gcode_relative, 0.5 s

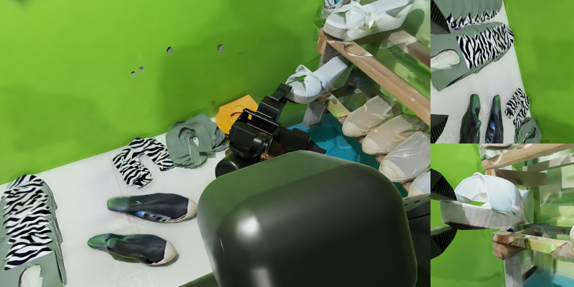R 535 -344 207, 59 -79 -13, -2 15 -99, 34. L 264 428 225, 74 -34 -58, -41 -91 2, 94. Camera -21 105 805, 59 -25 -77, -39 -92 0

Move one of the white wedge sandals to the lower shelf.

T1 G91 G1 X46.1 Y-75.3 Z-26.2 A-4.4 B-0.6 C-8.0 S0.0
